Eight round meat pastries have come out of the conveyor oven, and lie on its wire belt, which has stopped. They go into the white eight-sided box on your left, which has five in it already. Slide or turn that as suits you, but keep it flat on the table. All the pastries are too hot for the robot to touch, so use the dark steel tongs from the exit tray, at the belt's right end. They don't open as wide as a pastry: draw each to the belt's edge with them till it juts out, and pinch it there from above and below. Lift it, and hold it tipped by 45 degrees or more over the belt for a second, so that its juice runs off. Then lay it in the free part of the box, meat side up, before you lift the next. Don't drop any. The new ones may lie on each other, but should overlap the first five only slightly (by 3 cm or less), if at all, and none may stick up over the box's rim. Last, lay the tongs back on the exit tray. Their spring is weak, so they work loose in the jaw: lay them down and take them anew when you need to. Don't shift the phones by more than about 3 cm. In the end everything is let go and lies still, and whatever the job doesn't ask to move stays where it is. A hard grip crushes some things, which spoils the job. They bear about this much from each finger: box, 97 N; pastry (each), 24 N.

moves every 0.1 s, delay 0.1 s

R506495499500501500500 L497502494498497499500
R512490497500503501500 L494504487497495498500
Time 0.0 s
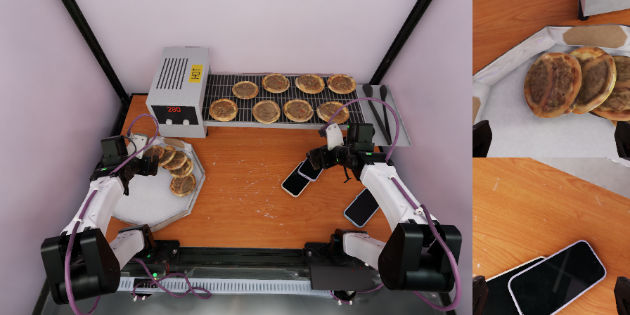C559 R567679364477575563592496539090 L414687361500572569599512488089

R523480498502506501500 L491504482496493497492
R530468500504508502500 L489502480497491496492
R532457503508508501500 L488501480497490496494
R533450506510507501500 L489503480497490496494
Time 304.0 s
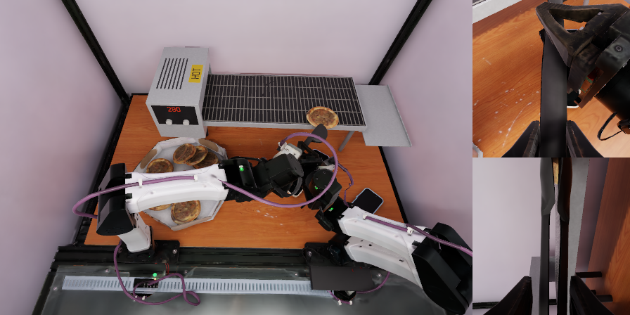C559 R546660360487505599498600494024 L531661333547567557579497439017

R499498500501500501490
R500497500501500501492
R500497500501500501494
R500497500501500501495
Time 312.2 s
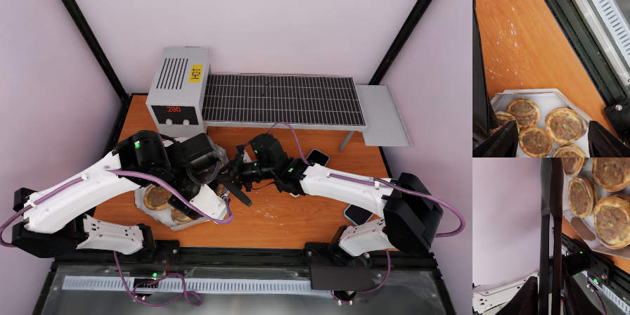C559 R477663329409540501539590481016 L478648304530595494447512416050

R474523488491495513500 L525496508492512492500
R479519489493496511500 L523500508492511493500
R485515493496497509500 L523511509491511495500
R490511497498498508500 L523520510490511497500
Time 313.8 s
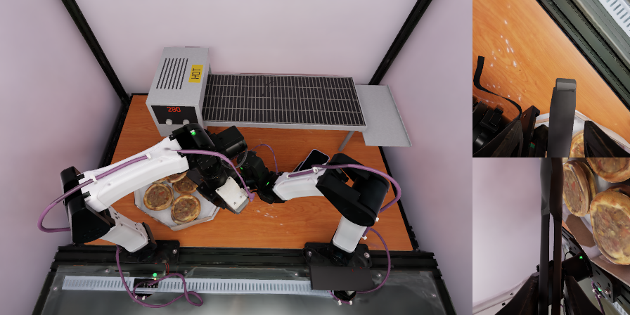C559 R466679327405530494531591474016 L490665312525594479434501425043

R503504495 L505510488493501498500
R503504495 L505507490494500498500
R502502497 L505504491494500498500
L505501492494500497500
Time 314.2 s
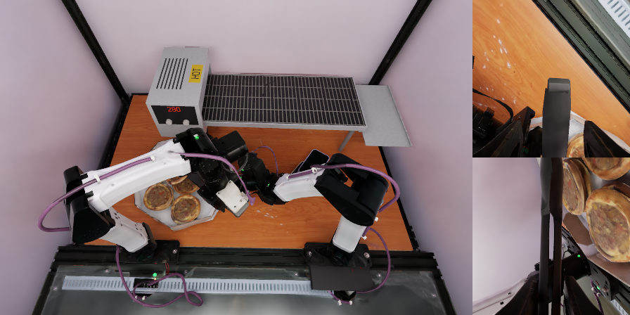C559 R467680326405530493531591472016 L490668311524595478433499426043

R499498499 L505500492494500497500
L505500492494500497500
L504500492494500498500
L504500492494500498500
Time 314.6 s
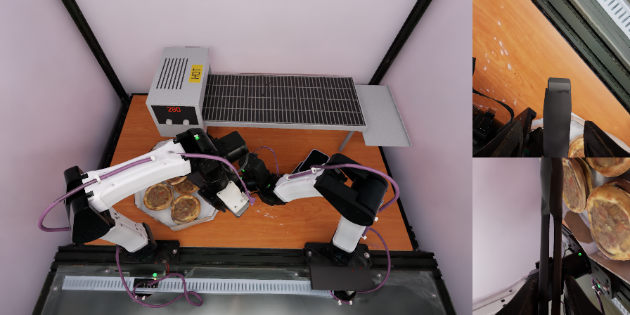C559 R467680326405529493530591472016 L490668311525594477433499426043

L502501494496499499500
L501501496497499499500
L501501498
hold
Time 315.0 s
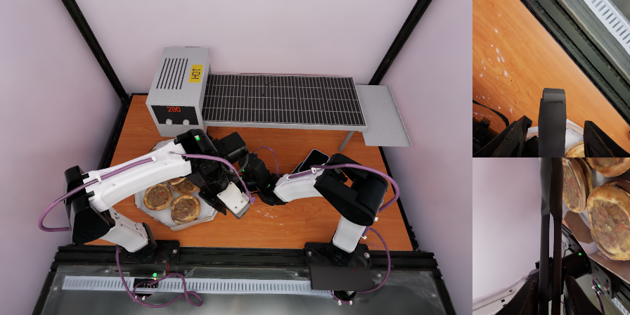C559 R467680326405529493530591472016 L491668309526593473433497425043

hold
hold
hold
L499500501501500500495
L499500501501500501495
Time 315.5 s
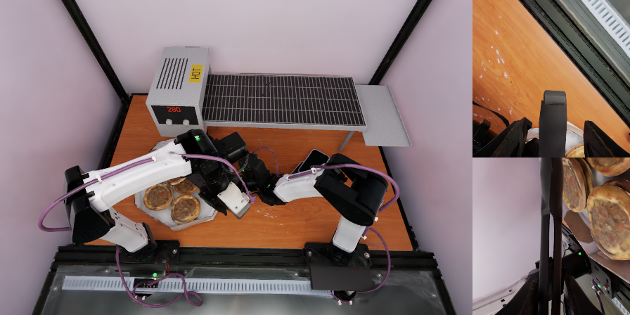C559 R467680326405529492530591472016 L491668309527592472434497425042

L499500501501500500490
L499500501501500501490
L499500501501500501490
L499500501501500501490
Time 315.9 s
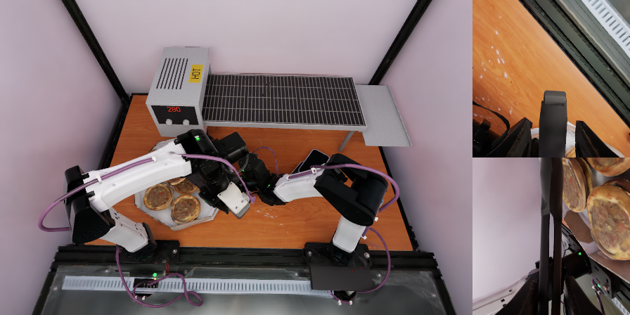C559 R467680326405529492530591472016 L491668309527592472434497425029

L499500501501500500490
L499500501501500500490
L499500502501500501490
L499500501500500501491
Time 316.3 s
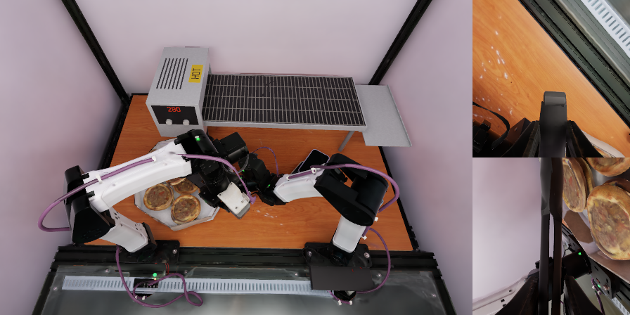C559 R467680326405529492530591472016 L491668309527592472434497425017

L499500501500500500495
L499500501501500500495
R500502501 L500503502501500500495
R499504502501500501500 L502507503501500499505
